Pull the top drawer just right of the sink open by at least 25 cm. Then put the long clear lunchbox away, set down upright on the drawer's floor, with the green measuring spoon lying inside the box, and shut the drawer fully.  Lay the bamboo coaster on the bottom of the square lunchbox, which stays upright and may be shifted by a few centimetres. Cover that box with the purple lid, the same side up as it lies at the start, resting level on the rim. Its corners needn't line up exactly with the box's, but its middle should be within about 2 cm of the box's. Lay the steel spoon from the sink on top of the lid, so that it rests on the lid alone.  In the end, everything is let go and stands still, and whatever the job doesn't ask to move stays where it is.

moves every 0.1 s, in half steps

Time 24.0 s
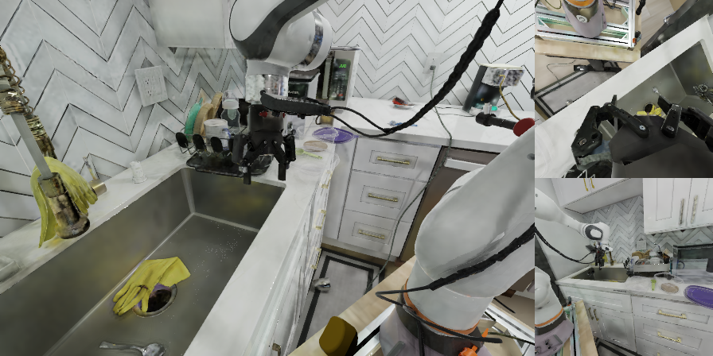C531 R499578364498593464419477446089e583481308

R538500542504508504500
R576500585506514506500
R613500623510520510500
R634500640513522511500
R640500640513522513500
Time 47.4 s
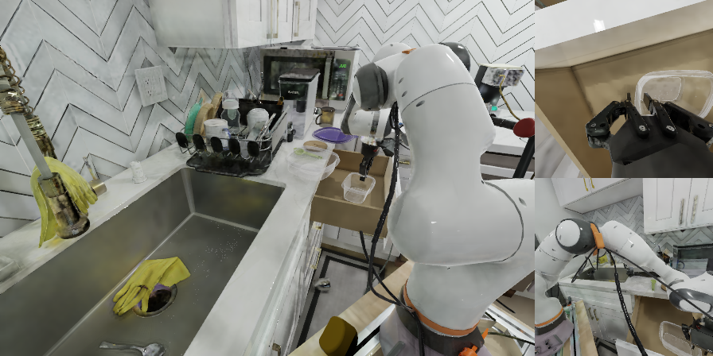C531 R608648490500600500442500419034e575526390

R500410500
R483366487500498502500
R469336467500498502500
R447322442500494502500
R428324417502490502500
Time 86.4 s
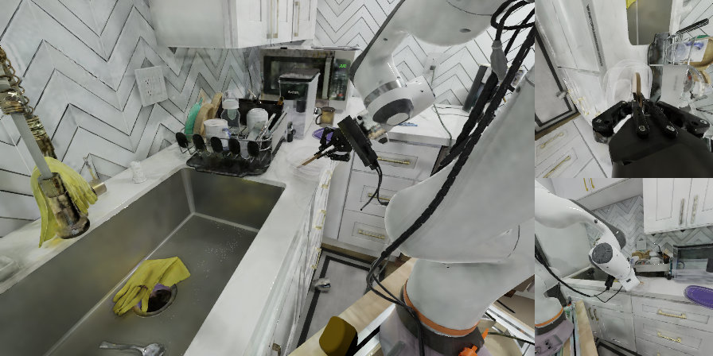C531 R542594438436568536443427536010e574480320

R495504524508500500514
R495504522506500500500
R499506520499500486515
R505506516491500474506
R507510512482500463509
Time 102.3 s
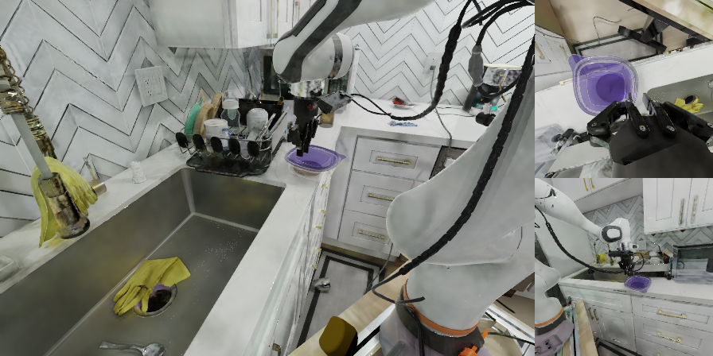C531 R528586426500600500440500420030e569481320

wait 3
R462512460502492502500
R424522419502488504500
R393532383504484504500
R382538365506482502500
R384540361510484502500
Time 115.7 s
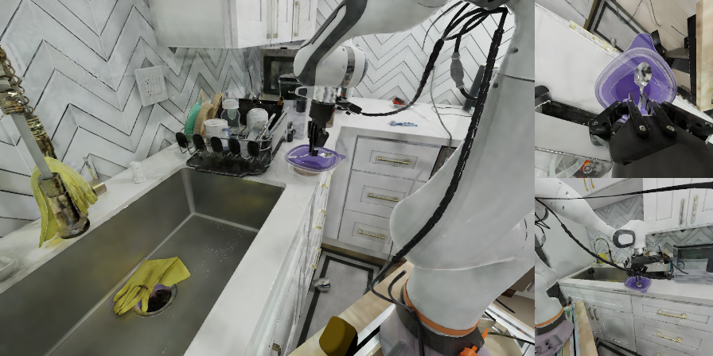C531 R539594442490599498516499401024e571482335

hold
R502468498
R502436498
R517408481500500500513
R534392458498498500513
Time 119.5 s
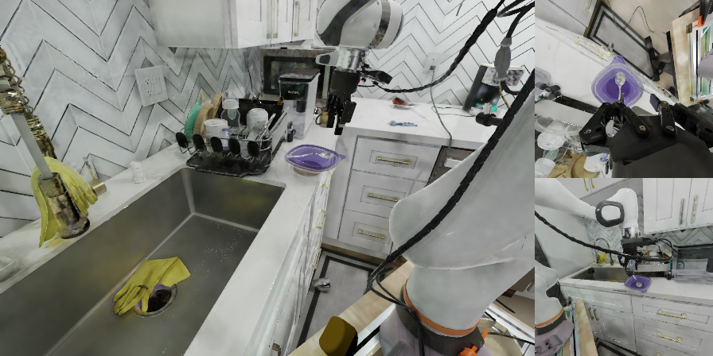C531 R551571431490599498517500401060e576480316

done
